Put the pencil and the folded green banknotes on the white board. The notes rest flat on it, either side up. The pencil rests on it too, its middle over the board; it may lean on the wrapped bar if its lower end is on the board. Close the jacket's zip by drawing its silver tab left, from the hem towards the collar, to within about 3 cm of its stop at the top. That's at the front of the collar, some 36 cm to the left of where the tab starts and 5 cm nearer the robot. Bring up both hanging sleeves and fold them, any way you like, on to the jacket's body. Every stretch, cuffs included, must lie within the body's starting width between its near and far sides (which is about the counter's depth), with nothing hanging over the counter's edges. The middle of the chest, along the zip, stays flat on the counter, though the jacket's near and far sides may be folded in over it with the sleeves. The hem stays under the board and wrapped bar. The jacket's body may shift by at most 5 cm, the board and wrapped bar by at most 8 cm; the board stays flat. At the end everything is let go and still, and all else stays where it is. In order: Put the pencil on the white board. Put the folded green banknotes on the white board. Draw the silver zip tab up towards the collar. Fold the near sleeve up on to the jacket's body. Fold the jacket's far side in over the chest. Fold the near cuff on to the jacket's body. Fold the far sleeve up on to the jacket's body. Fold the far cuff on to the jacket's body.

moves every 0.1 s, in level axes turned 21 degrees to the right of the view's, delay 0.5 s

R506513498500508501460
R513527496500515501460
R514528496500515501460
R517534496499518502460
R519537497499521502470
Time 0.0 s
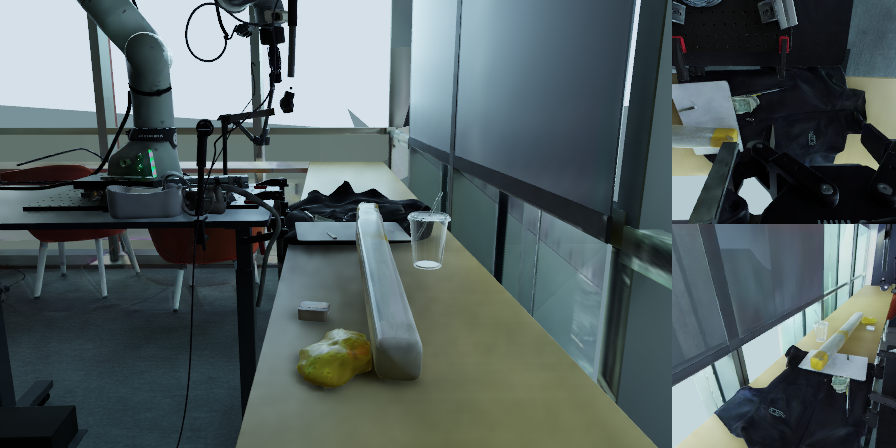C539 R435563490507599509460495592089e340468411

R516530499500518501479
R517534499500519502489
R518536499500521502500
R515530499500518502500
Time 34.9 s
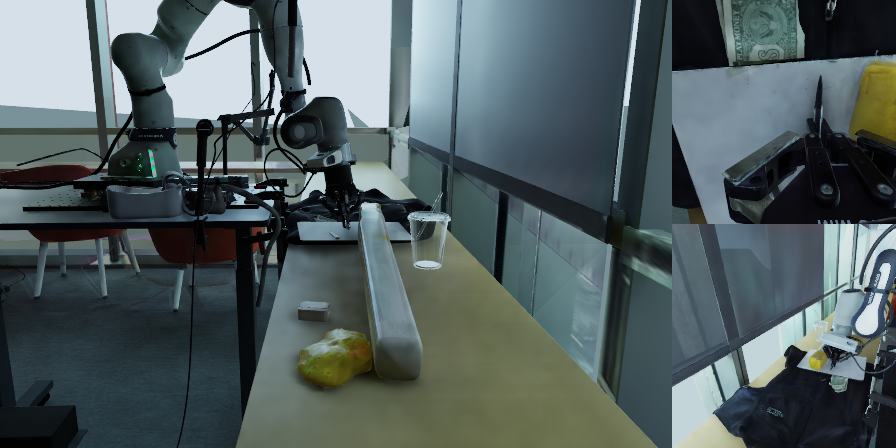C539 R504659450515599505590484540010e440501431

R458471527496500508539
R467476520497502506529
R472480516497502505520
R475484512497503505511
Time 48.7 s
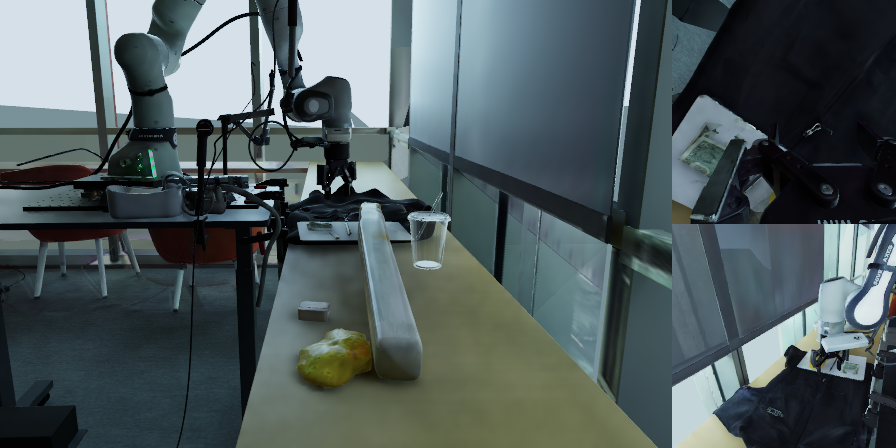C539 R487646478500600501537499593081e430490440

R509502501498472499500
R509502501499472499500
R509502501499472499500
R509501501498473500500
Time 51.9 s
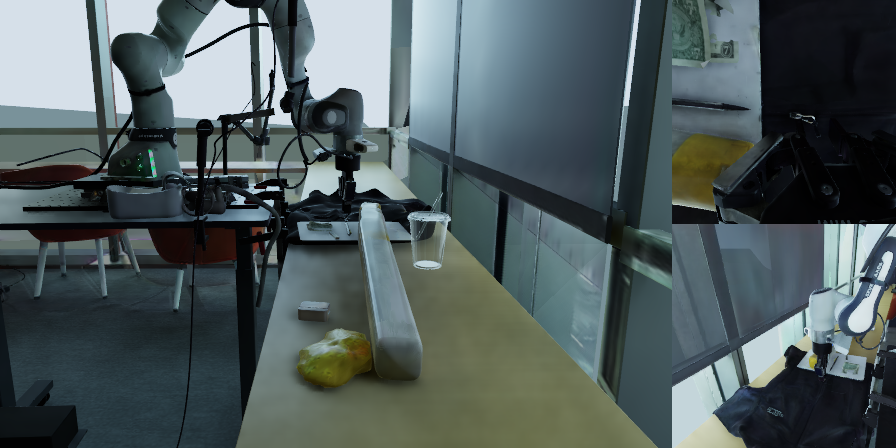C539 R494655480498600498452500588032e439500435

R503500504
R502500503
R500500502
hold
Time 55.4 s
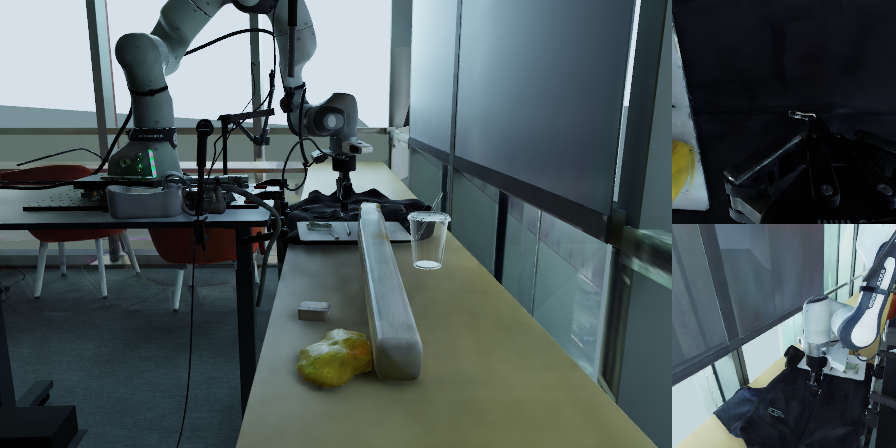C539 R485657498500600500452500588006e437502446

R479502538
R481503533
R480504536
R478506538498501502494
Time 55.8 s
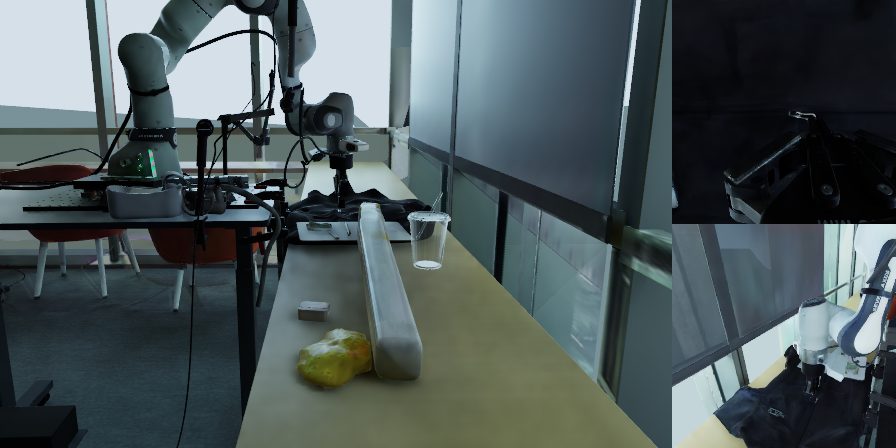C539 R479657510501600501451500587006e434502453

R481507534498501502494
R479508537498501502494
R478508540498501503494
R481508536498501503494
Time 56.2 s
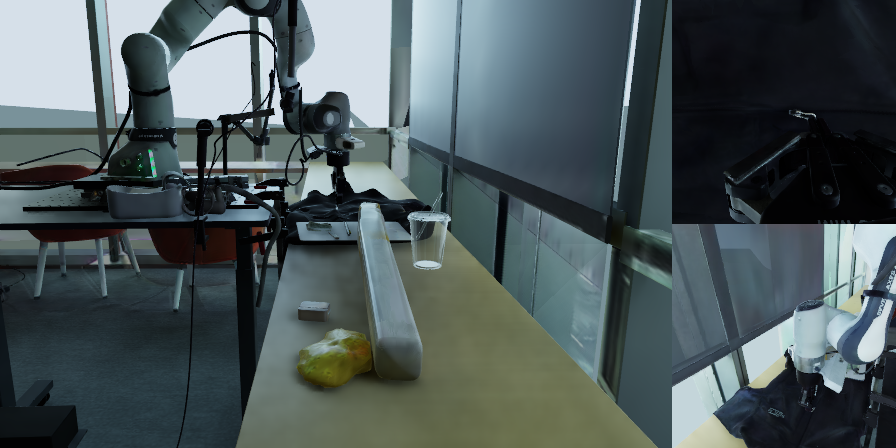C539 R473656519502600501451500587006e431502458

R479508539498501503494
R478508542498501503494
R480508538499501503494
R478508540499501503494
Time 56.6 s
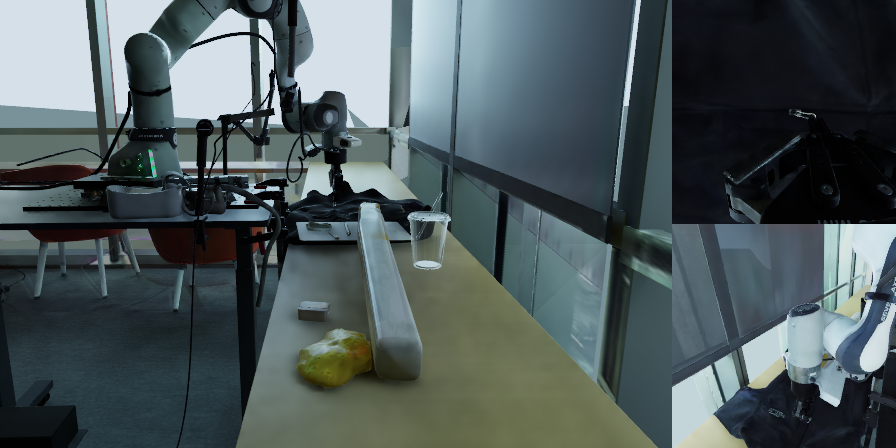C539 R468655529502600501451500587006e429503464

R478508539499501503494
R479508538499501503494
R484508529498501503494
R486508526498501503494
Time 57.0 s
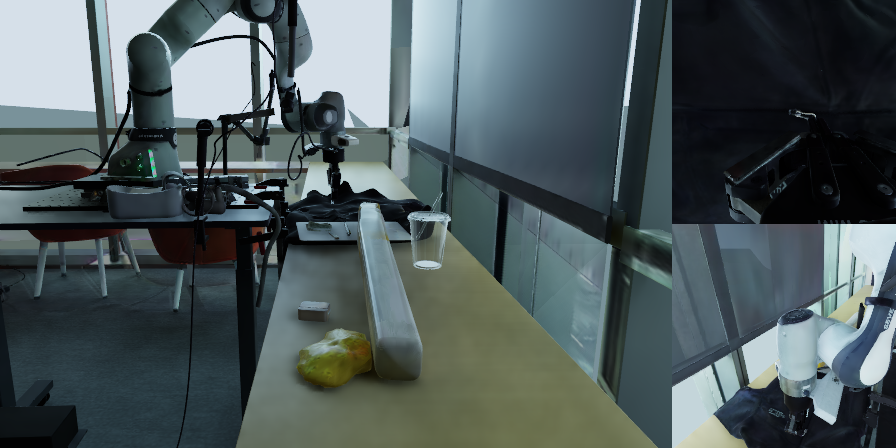C539 R463655538502600501451500587006e426505468

R487507523499501503494
R488507522499501503494
R489507521499501503494
R489506519499501503494
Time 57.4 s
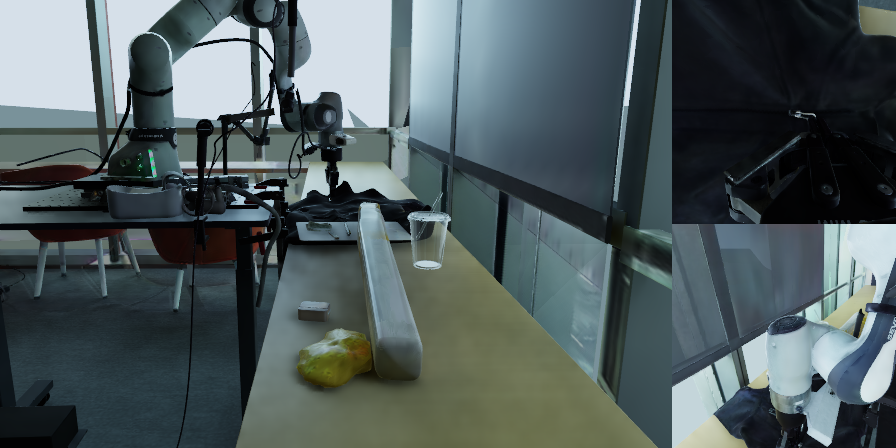C539 R458656548502600501451500587006e424507473

R490506518499501503494
R491506517499501503494
R491506517499501503494
R491506516499501503494
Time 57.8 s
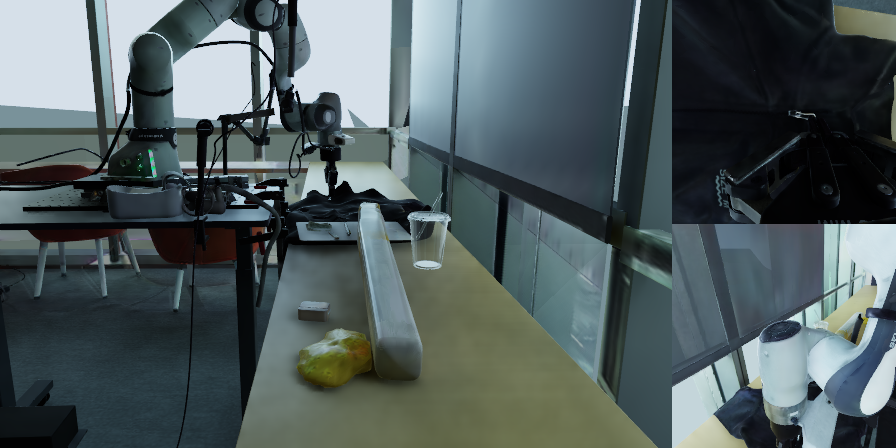C539 R455656553502600501451500587006e422509476

R492506514499501503494
R494506511499501503494
R495506509498501503494
R495505508498501503494
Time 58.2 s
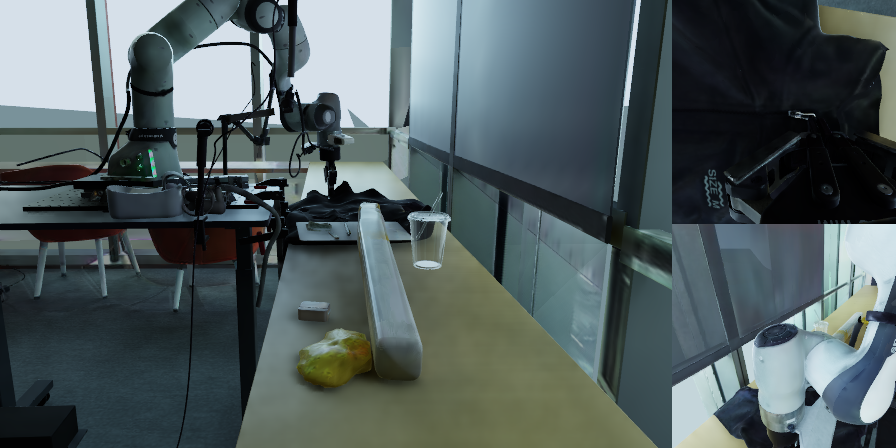C539 R453656556502600501451500587006e421510477

R495505508499501503494
R495505508499501503494
R496505507
R497504504
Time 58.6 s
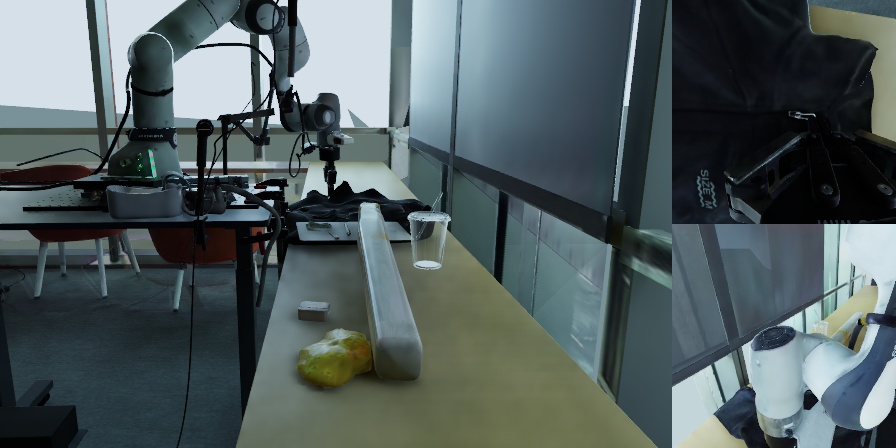C539 R453656557502600501451500587006e421511478

R499503502
R500502500
R501502499
R501501499
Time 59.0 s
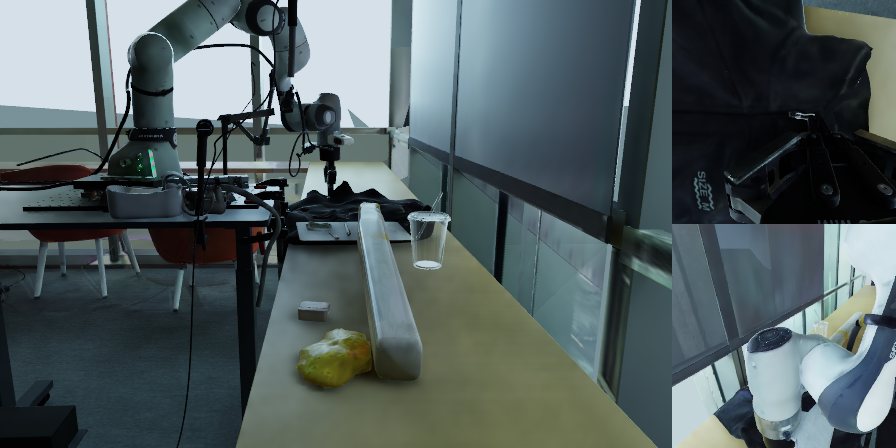C539 R452657559501600500452500588006e421512479

hold
hold
hold
hold
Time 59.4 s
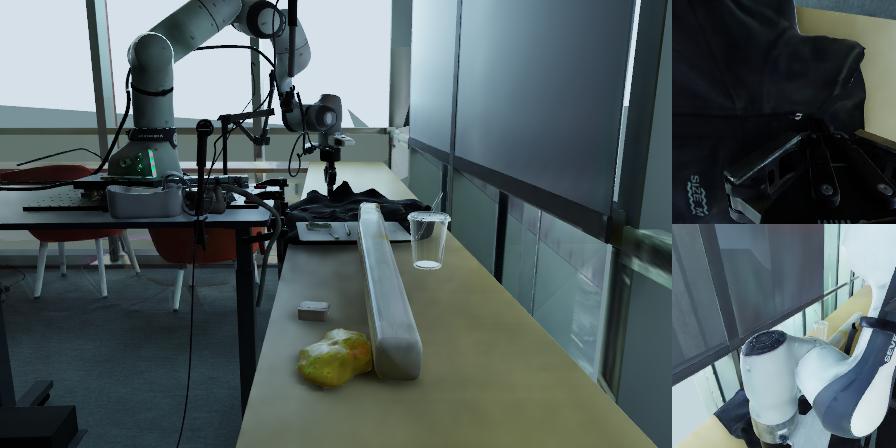C539 R451657560500600500453500588006e421513479

hold
hold
hold
hold
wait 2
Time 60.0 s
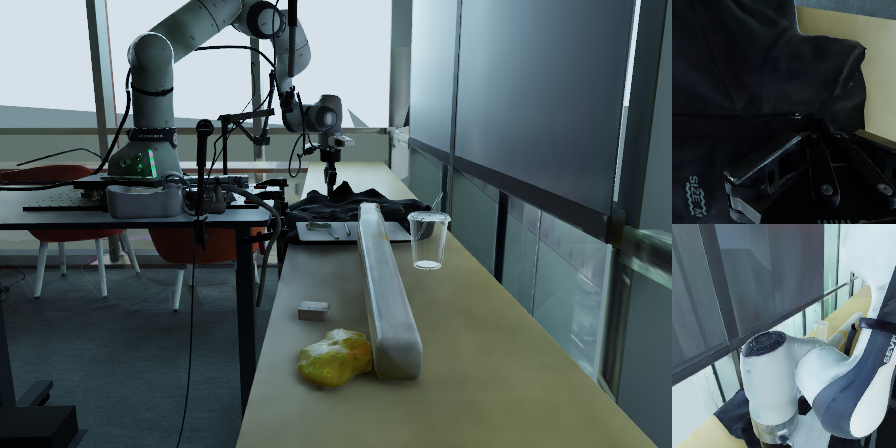C539 R451658560499600500452500588006e421513479

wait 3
R501494499500500499540
R501488499500500499540
R499471495500501500540
R497454490500502500540
R490454476499504501540
R483461462499505501540
R478472455498506502540
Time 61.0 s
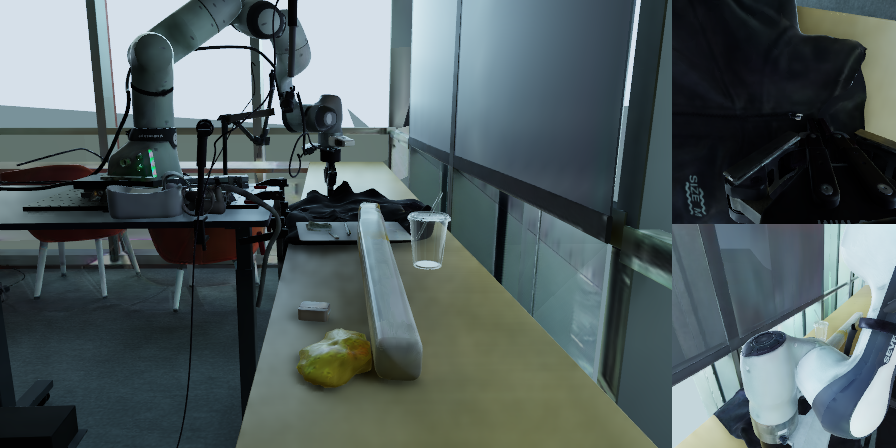C539 R451657560500600500451500587017e421512479

R475481450499507502535
R474484451500508502525
R475486453501509501516
R479486464501508500507
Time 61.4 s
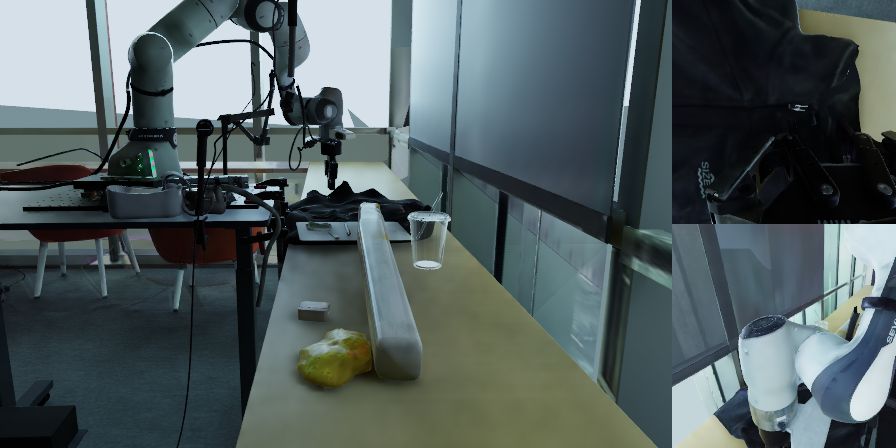C539 R452650558500600500452500588049e421508476

R482485469501507500500
R485486474501507500500
R487486477501507499500
R488487480501507499500
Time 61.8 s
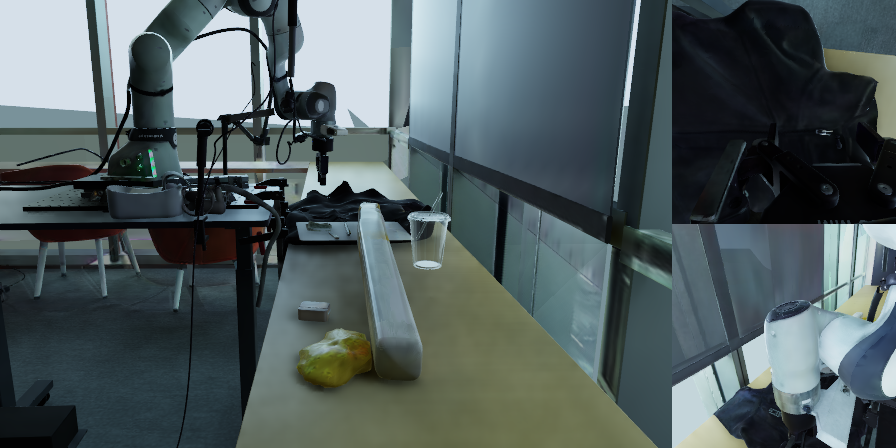C539 R447647545497600497455501589085e419499471

R490488484501506499500
R491488486502506499500
R493489488502506499500
R494489489502505499500
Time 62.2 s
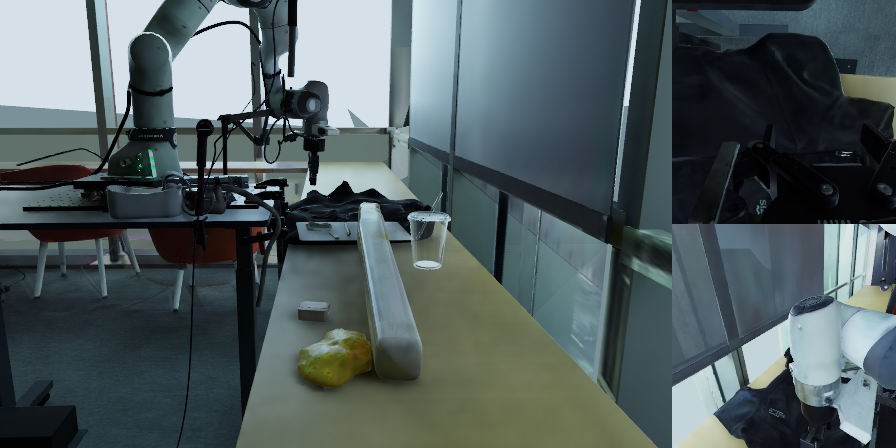C539 R443647536495600497459501591089e418494467

R494490490501505499500
R494490491501505499500
R495490494502505499500
R496490496502505498500
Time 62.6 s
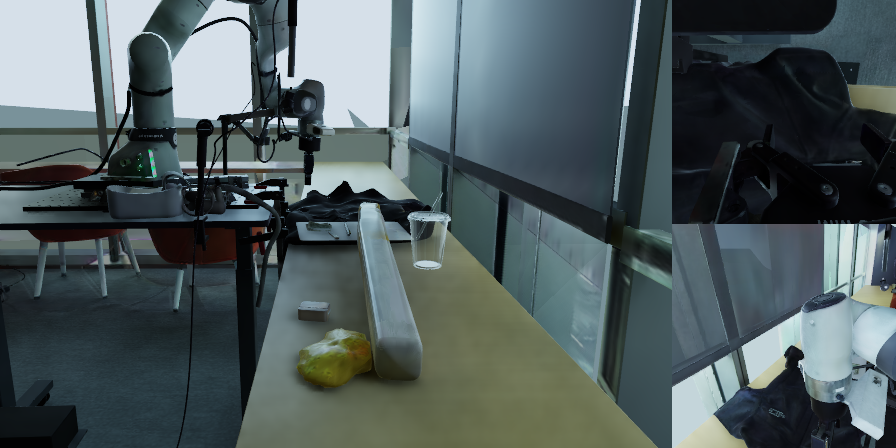C539 R440646531494600496461501592089e417491465

R497490498502504498500
R498490499502504498500
R498490500502504498500
R498490500501504498500
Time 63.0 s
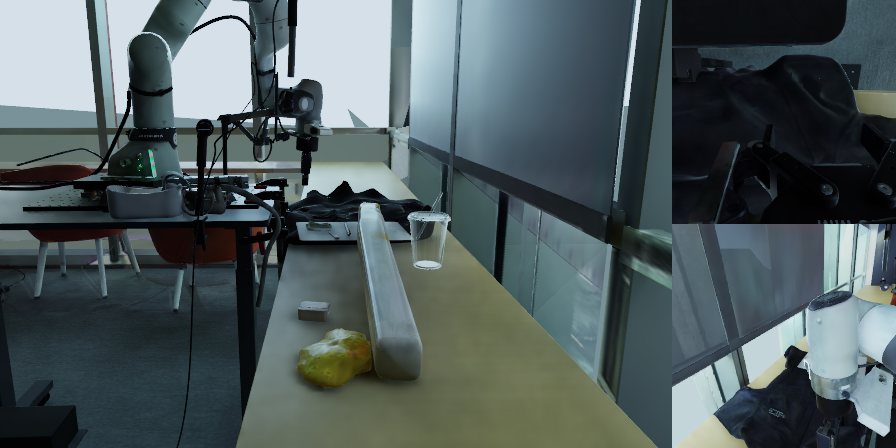C539 R439646528494600496462501592089e416490464

R498492499501503499500
R499494499
R499497500
hold
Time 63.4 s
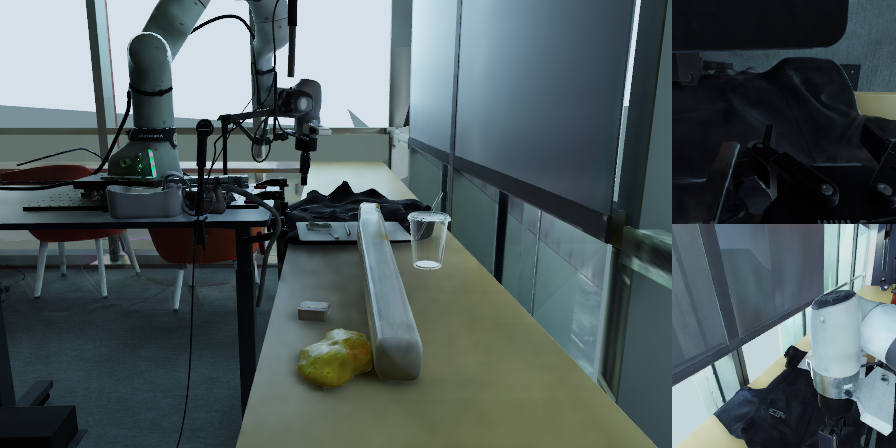C539 R439645528494600497463501593089e416489464

hold
R499502502
R499502502
R499502502
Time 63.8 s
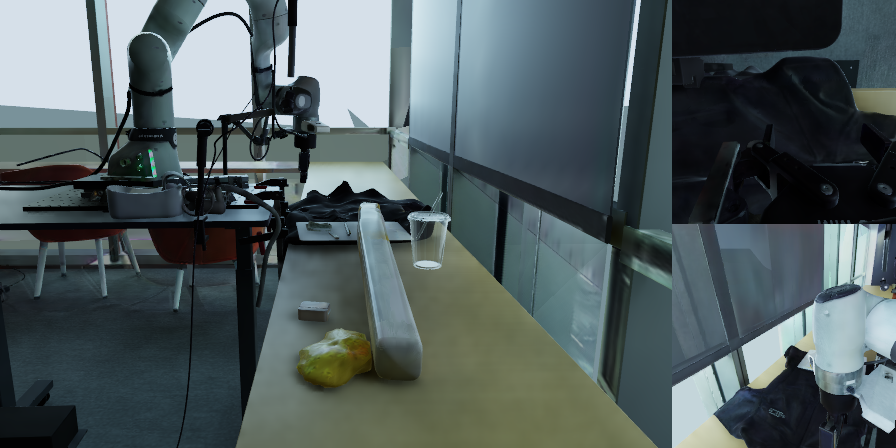C539 R439643527495600498465500594089e415487463

R500502502
R500502502
R500502501
R500502501
R500502501
R500502501
R500502501
hold
hold
R501501502
R501500502
R501500502
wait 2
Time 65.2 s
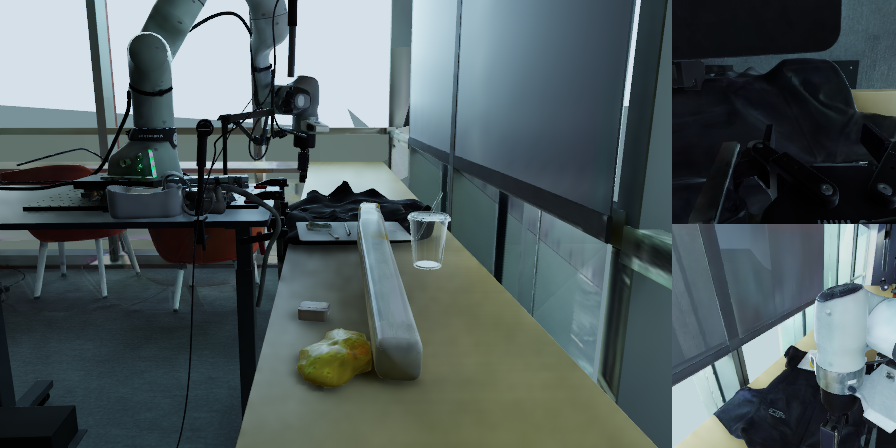C539 R438643527495600498466500594089e415487463

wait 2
R491510493
R482520487499500502500
R481521485
R480526482
R480528481499501501500
R485521484
R490521488
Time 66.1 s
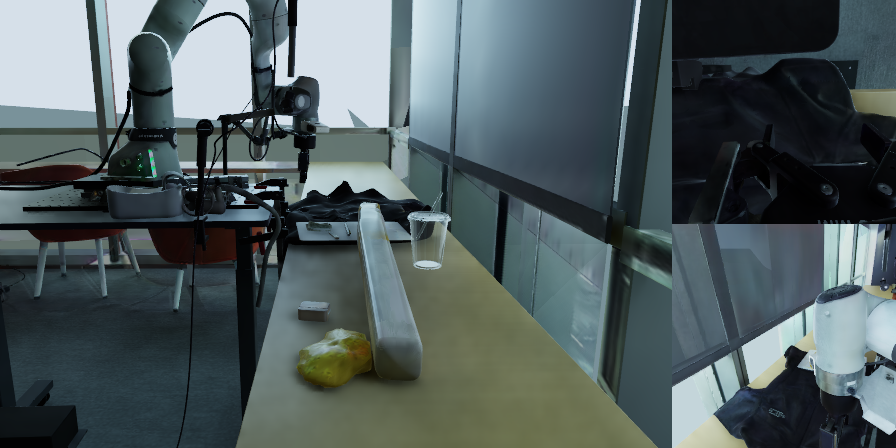C539 R437645527494600498465500594089e415489464

R496521492
R499522494
R501522495
R502520497
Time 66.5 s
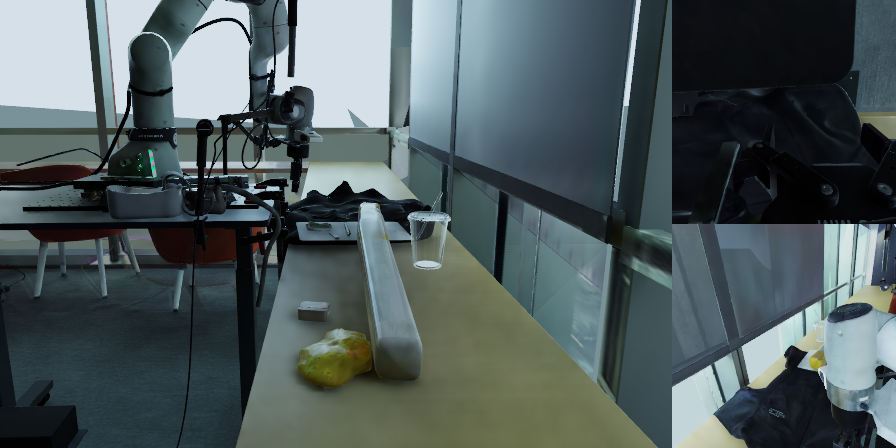C539 R431652523491600497465499594089e416492466

R503514499
R503511500
R503509500
R503509499
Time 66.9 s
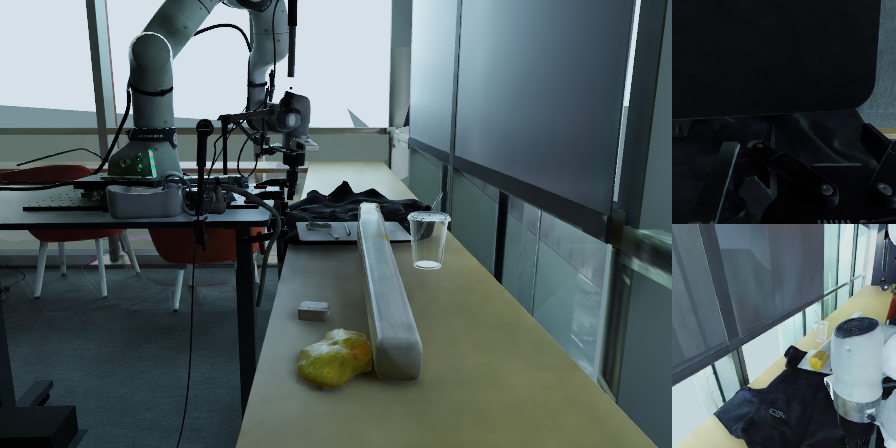C539 R428659521490599497465499594089e418496470

R502510499
R502511498
R502510498
R502507499
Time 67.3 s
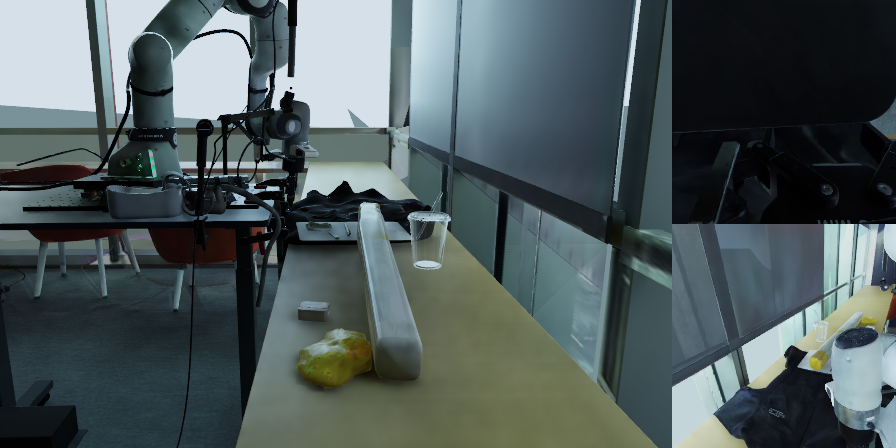C539 R428663521490599497466499594089e419499472

R503504499
R503501499
R503500499
R503500498
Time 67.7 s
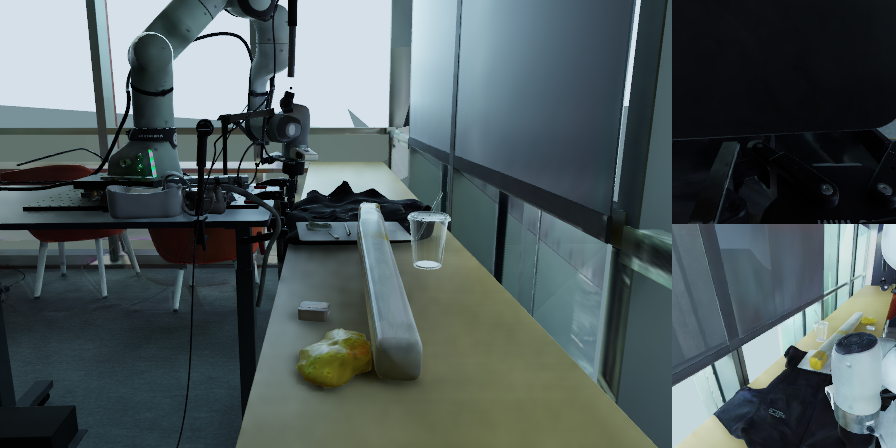C539 R428665521490599497466499594089e419501473

R502500498
hold
hold
hold
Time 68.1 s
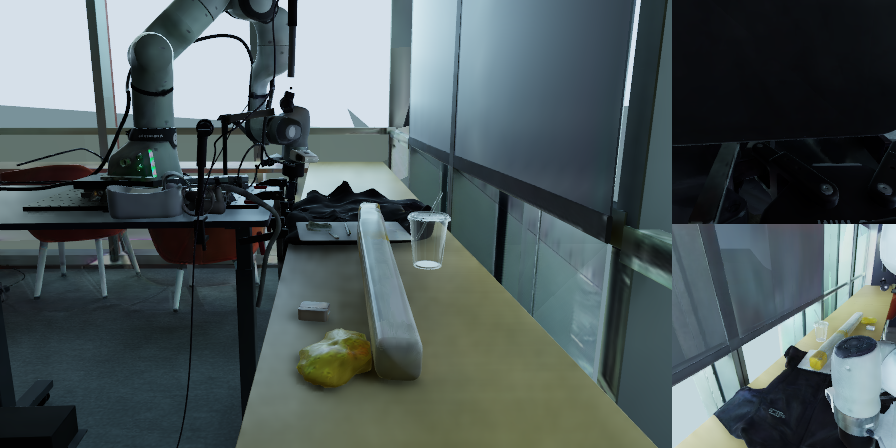C539 R428667521491600497466499594089e419502474

R500499500500500500460
R500499500500500500460
R500499500500500500460
R499500500500500500460
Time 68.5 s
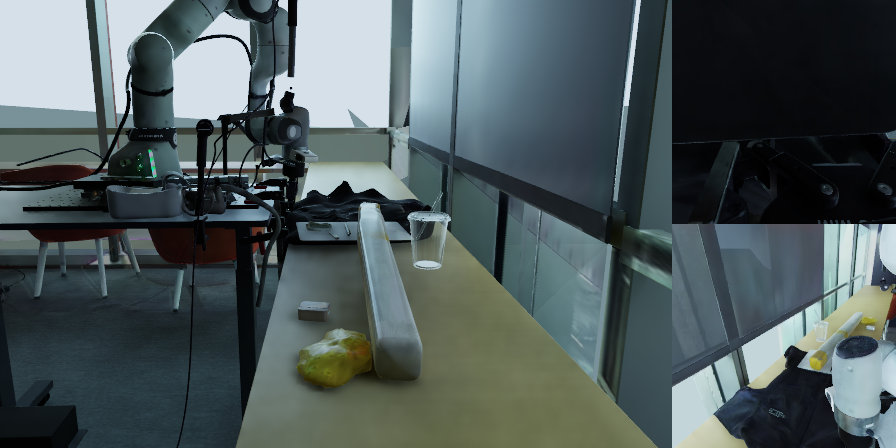C539 R429667521492600497466500594089e419502474

R499500500500500500460
R499500499500500500460
R499500499500500500460
hold
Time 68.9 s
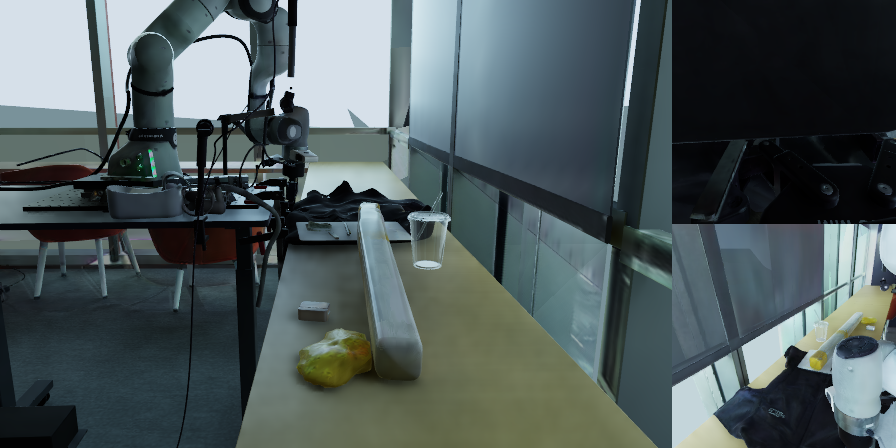C539 R429667521492600497466500594079e419502474

hold
hold
hold
hold
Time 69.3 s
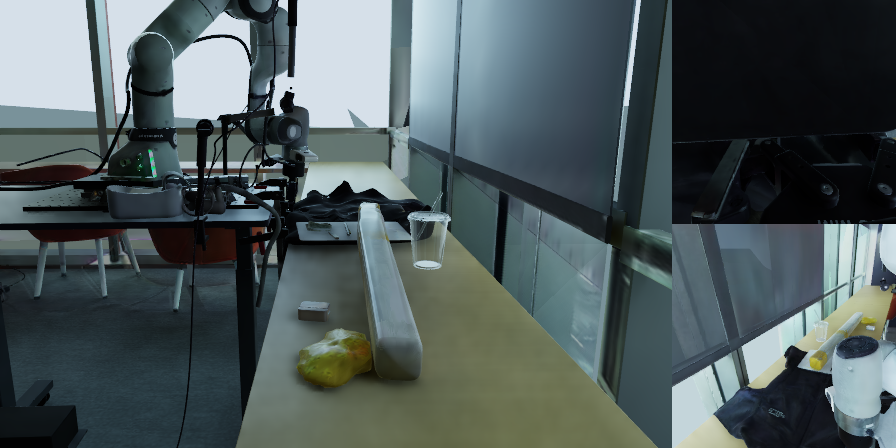C539 R429667521492600497466500594078e419502473

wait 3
R501485501499500504490
R503469502497500507490
R507456504495500513490
R513445507494499517490
R520443510493499521490
R526445511493499524490
R531451512493498526490
R536458514493499527490
R541468516494499527490
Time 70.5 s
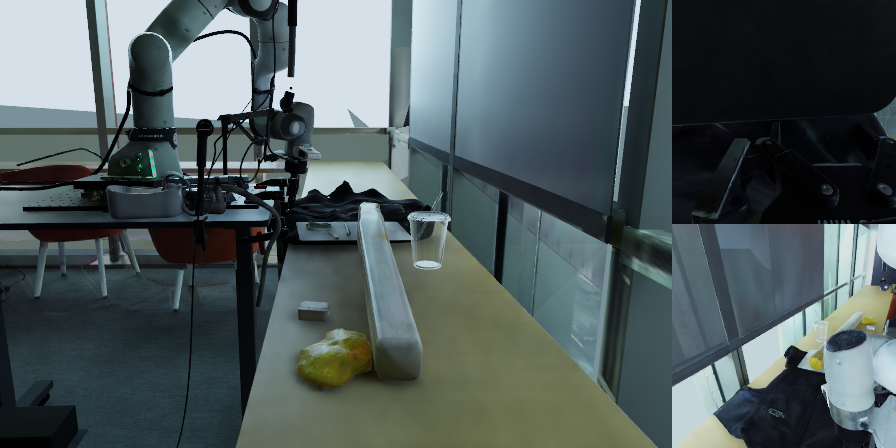C539 R429662521485599493466501594077e422500469

R543477518495499527490
R532489514497499521490
R533496514498499518490
R537500516499499515490
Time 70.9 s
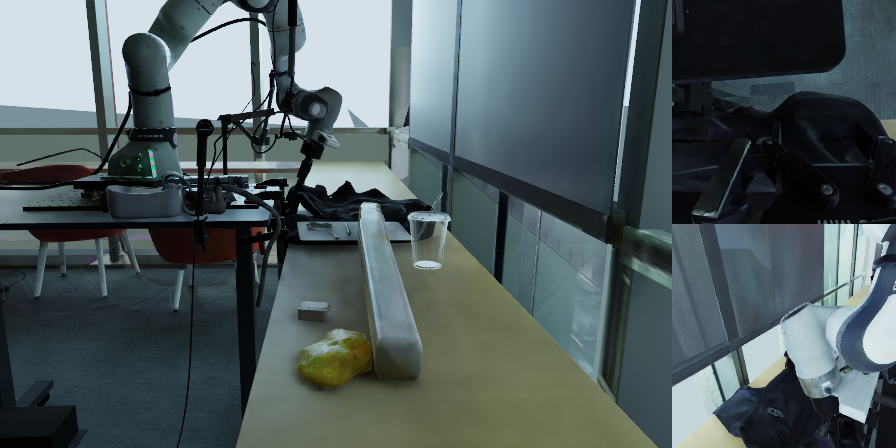C539 R436646524465592484467503594076e427498461

R531503514500500512490
R536508515502500508490
R540513516503500505490
R532513514503500503490
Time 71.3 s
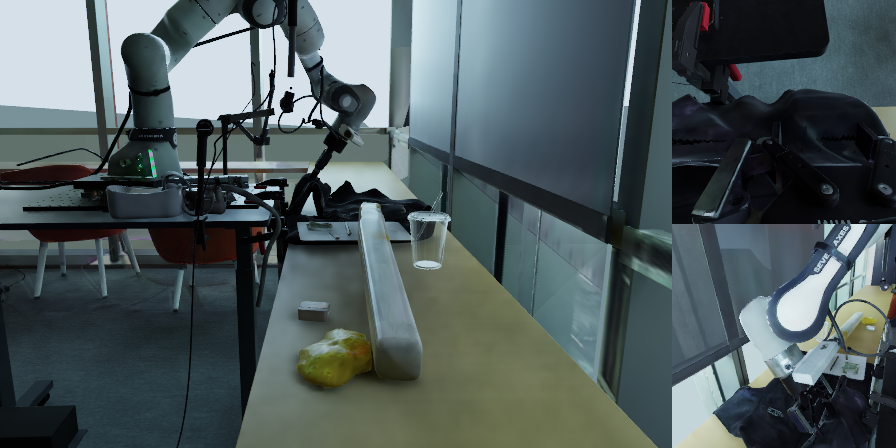C539 R446638527448582477466504594075e433508462

R533518514505499499490
R531521513506499496490
R529522512506499495490
R522519509506499496490
